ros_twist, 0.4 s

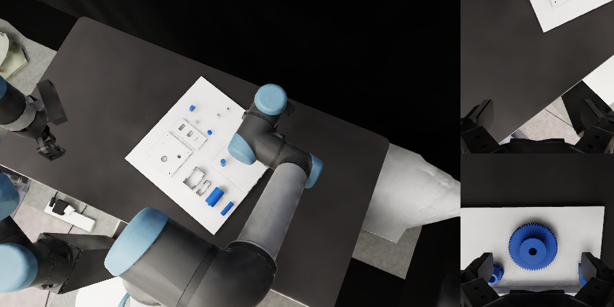R 613 -196 65, 1 0 -100, -30 -95 0, 85. L 334 254 316, -1 1 -100, -66 -75 0, 85. Camera 269 -231 1130, 22 9 -97, 39 -92 0

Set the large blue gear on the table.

right_twist: {linear: {x: -0.001, y: -0.001, z: 0.002}, angular: {x: 0.00, y: 0.00, z: 0.00}}
right_gripper: {position: 0.085}
left_twist: {linear: {x: 0.000, y: 0.000, z: 0.000}, angular: {x: 0.00, y: 0.00, z: 0.00}}
left_gripper: {position: 0.085}
